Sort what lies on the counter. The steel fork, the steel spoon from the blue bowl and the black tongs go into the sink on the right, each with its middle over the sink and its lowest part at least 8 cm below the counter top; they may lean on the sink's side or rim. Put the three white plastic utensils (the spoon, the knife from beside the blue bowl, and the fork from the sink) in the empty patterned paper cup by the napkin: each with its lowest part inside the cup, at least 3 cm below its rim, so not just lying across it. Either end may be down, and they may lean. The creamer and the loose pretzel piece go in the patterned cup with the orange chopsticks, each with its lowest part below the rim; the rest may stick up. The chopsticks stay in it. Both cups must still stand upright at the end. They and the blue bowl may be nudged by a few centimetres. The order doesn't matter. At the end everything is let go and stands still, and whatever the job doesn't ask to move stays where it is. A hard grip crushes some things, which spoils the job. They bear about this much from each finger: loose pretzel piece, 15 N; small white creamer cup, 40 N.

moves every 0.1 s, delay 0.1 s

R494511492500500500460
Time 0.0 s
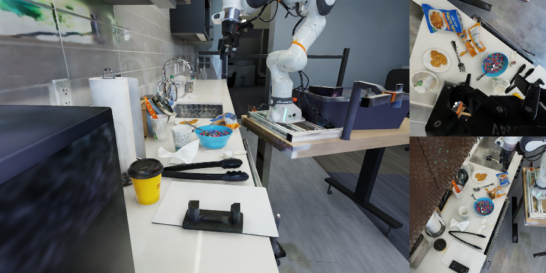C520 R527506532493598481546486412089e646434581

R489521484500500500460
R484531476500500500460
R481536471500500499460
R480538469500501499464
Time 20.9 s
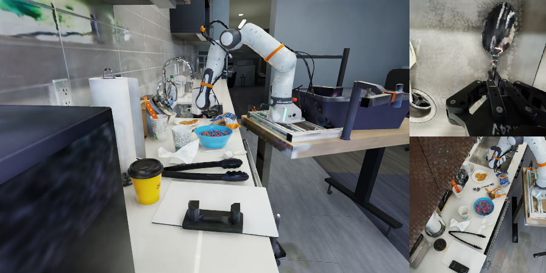C520 R490639623500600500495500400010e542478598

hold
hold
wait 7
R501501499500500499531
R501501499500500499531
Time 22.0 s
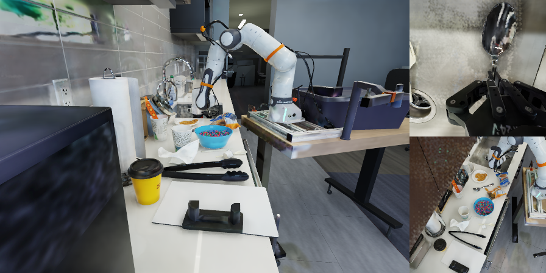C520 R490639623500600500495500400010e542478598

R501501499500500499530
R502501502500500499520
R503500504500501499511
R502500505
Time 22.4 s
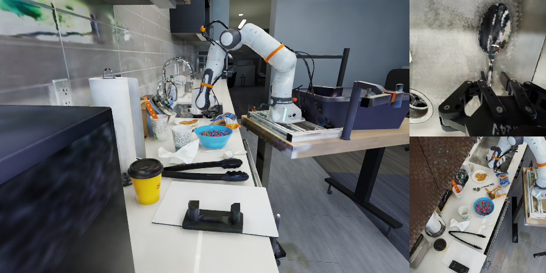C520 R489640622500600499495499400039e542478598

R502499505
R502499505
R502499505
R502499505
R502499505
R502499505
R502499505
R502499504
R501499503
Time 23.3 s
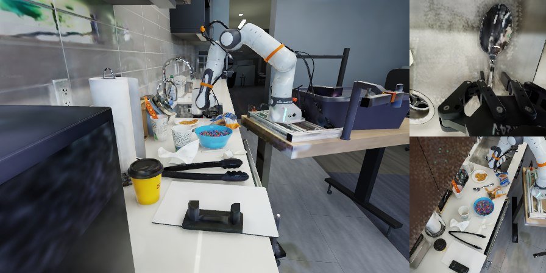C520 R490640622500600499494499400040e542478598

R500486501
R500473501
R501461505
R503450509
